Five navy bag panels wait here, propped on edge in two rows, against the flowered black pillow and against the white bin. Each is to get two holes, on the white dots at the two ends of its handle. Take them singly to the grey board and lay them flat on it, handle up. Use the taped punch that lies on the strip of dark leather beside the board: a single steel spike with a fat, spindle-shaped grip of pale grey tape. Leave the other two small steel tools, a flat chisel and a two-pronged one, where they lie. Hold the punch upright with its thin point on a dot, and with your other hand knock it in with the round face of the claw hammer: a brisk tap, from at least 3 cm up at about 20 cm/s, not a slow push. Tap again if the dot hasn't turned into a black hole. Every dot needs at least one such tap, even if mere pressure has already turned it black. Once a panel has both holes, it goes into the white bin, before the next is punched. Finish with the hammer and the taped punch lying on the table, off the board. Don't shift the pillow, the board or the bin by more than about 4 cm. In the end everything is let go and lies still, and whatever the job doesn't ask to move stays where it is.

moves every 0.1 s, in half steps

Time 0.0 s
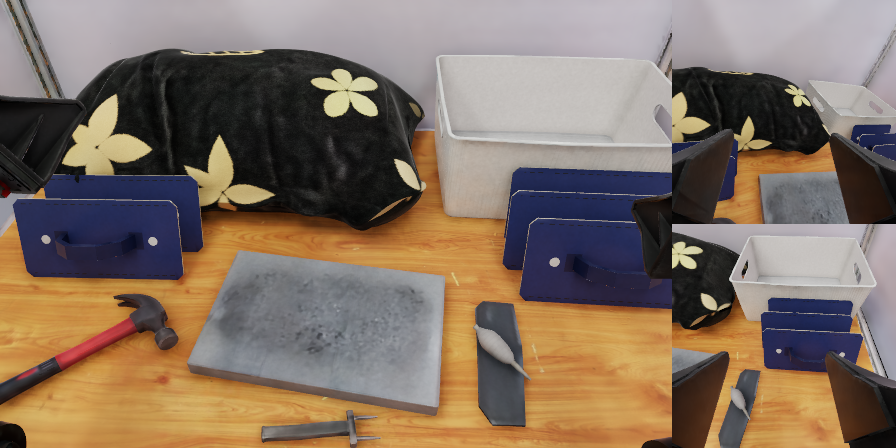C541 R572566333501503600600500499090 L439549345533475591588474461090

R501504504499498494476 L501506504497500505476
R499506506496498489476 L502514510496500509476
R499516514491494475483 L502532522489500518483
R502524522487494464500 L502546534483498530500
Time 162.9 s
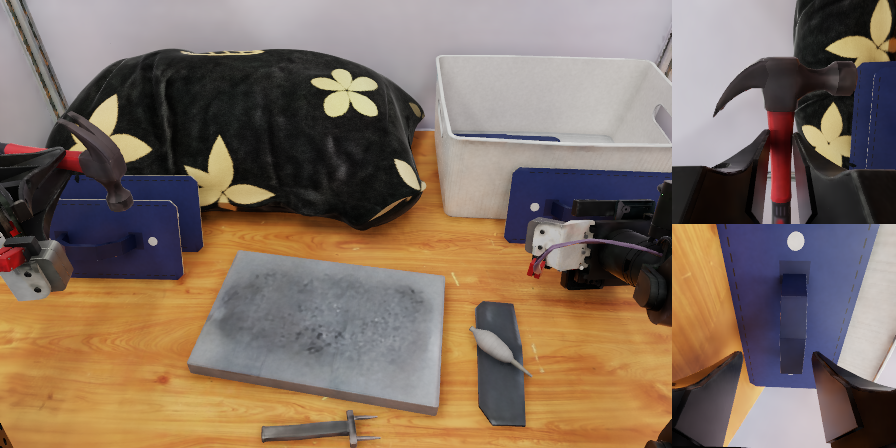C541 R591623386489543590503410543065 L426579367570501572501600498022

R506486531507504497500
R505484529507504497500
R507482525507504497500
R506476521507504497500
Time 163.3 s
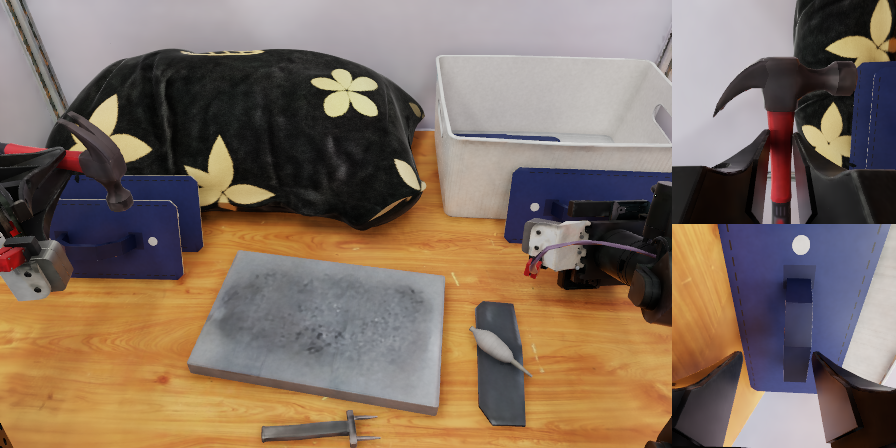C541 R591624387489543590502410543065 L426579367570501572501600498022

R508474521507504497500
R506476519508504499500
R506476519506504499500
R505480515506502499500
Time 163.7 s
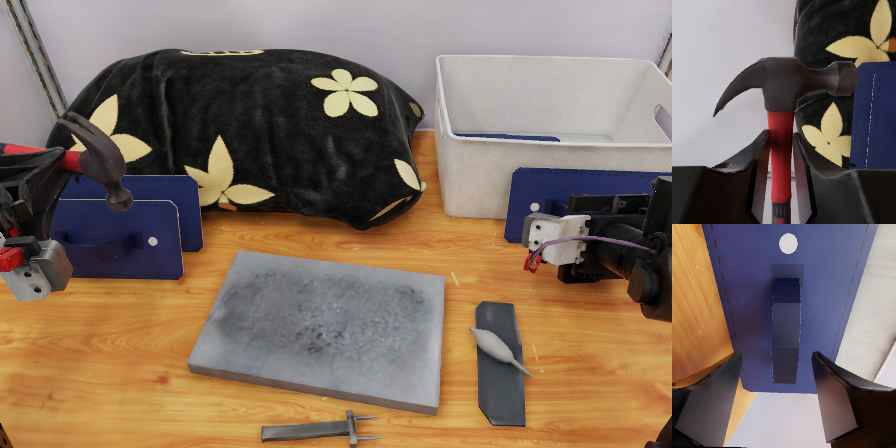C541 R591622389490540591501409541065 L426579367570501572501600498022

R504488509
hold
hold
hold
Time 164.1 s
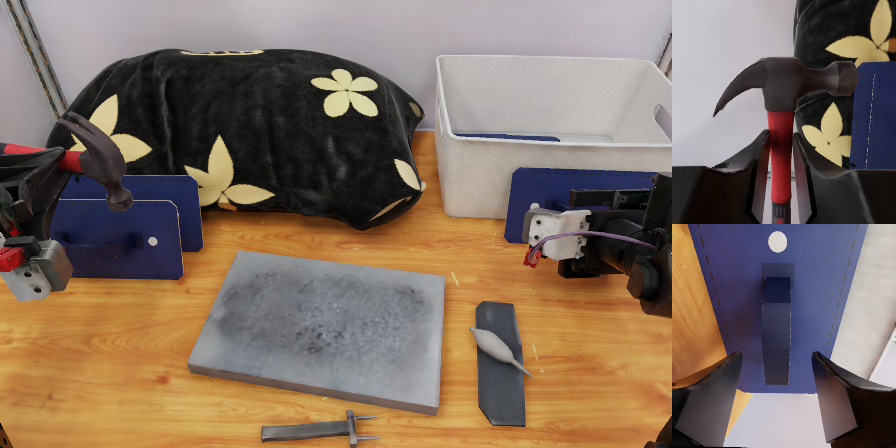C541 R592621390491540591502408540065 L426579367570501572501600498022

R500500500500500500460
R500500498500500500460
R500500500500500500460
R500500500500500500473
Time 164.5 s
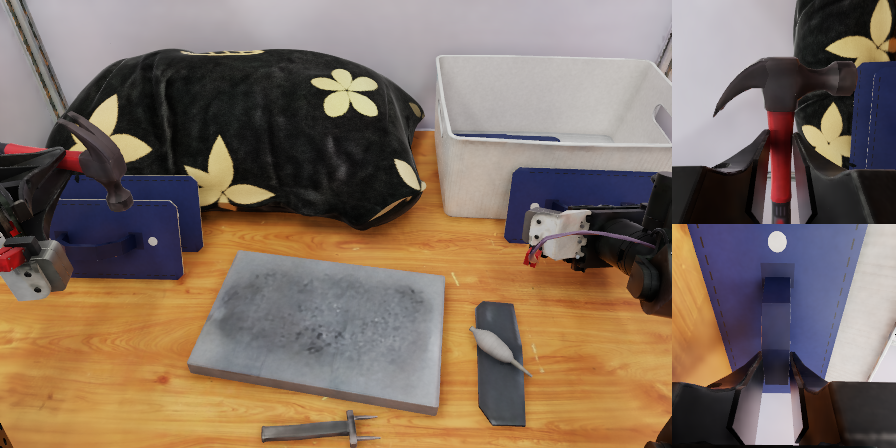C541 R592621390491540591502408540021 L426579367570501572501600498022

R500500500500500500477
R500500498500500500481
R500500498500500500481
R500500498500500498481
R501494492498500498490
R499486484
R497470464492500499490
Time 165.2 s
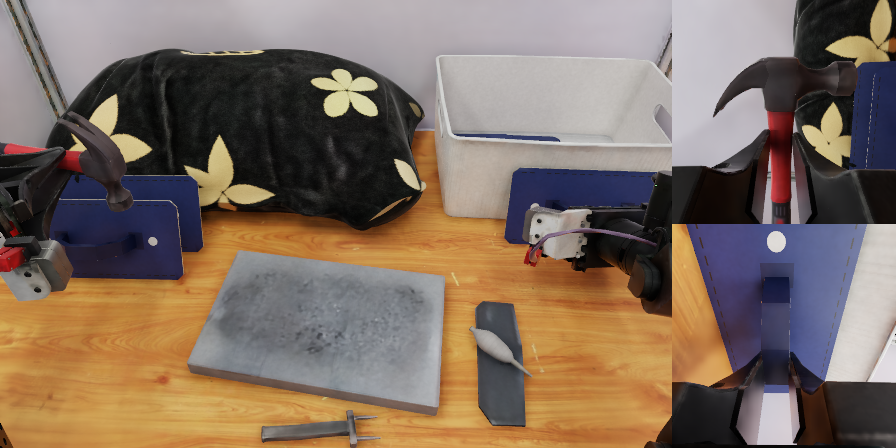C541 R592620389491540591503409541020 L426579367570501572501600498022

R498454447490500500490
R495448432486500501490
R496460421482500501490
R495494428476500504490
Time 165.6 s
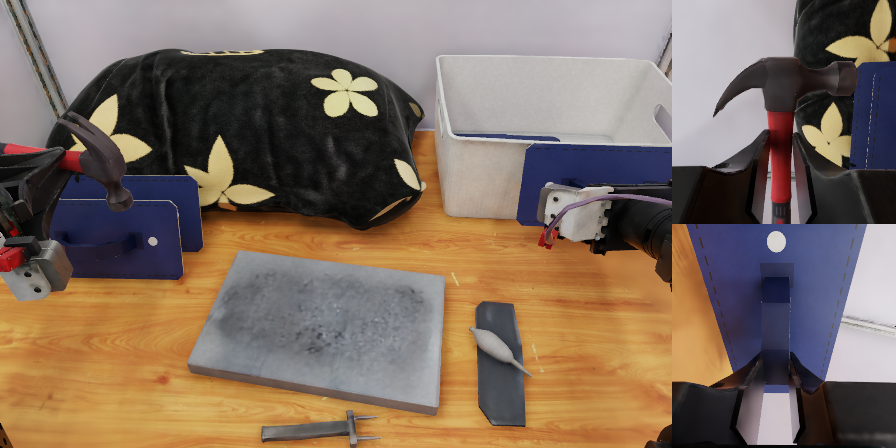C541 R592606382493538592502408539020 L426579367570501572501600498022

R493518440474498505490
R493534461476496504490
R493532475482496503490
R495518487490496502490
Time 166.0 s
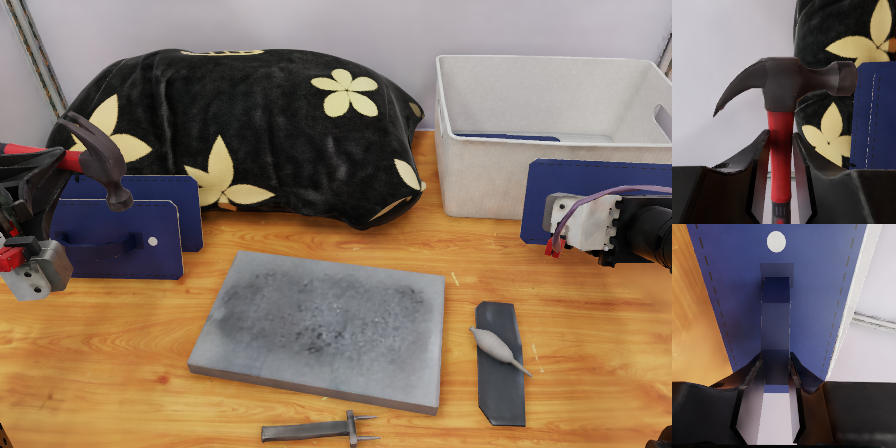C541 R591608377493547588504412547020 L426579367570501572501600498022

R497506494496496501490
hold
R498496498
R498494500
